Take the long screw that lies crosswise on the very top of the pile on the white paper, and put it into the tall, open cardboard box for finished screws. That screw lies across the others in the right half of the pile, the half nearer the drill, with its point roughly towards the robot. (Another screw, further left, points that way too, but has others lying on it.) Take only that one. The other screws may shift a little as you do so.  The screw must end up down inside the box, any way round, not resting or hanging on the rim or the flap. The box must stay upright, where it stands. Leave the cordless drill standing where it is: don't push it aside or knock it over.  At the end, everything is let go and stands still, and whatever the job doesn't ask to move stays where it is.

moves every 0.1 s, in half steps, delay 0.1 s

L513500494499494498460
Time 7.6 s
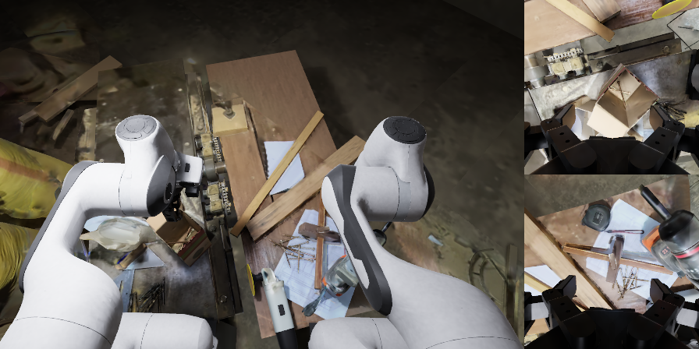C561 R557690331500600503497503400085e553609210 L442692334499600501497501400085e438609214

L525502487499490498460
L558508470497478497460
L580514460497468495460
L599526451496464493460
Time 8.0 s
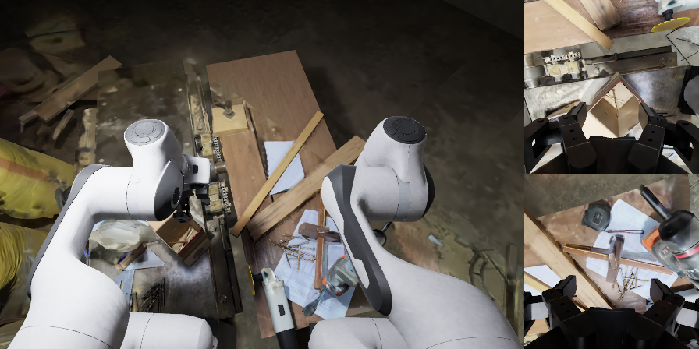C561 R557690331500600503497503400085e553609210 L453693329502600499512499401051e438610211

L602532450496460493466
L602544450498460492476
L603548454500460494486
L599556453500460492500
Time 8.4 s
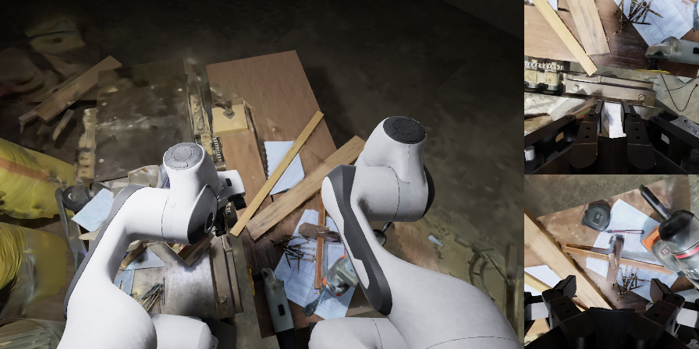C561 R557690331500600503497503400085e553609210 L471700319507600498538495407018e439613206

L599558453500462492500
L596564456502462491500
L594570458502460493500
L593576461502458491500
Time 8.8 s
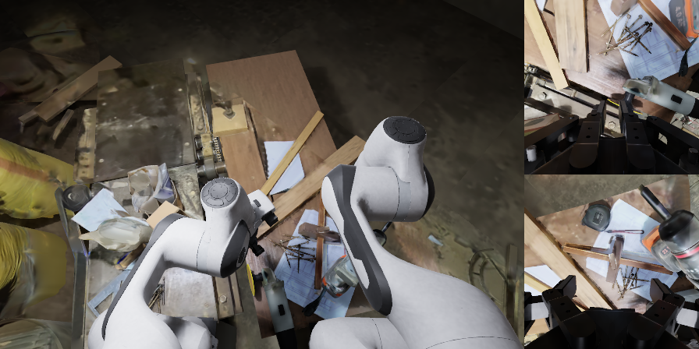C561 R557690331500600503497503400085e553609210 L492712309514599501562492422016e438615204

L592576465502458491500
L585578469504458491500
L579578470504456493500e550472555
L567578478504456493500e563474564
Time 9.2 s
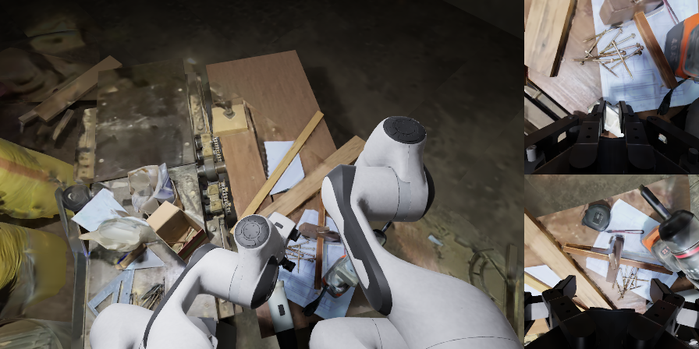C561 R557690331500600503497503400085e553609210 L510728302519598508583488446016e442610212

L562574483506456492500
L548564493506458492500
L538556494504460493500
L521538503505468495500
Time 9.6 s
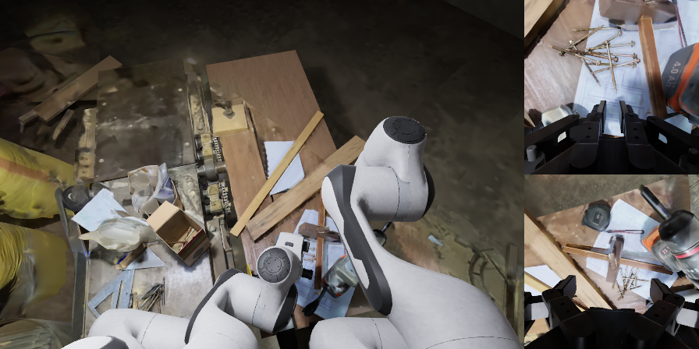C561 R557690331500600503497503400085e553609210 L521744298520596518596484479016e456606228

L515528502505478497500
L507516502504486499500
L504510499500492500500
L504502499
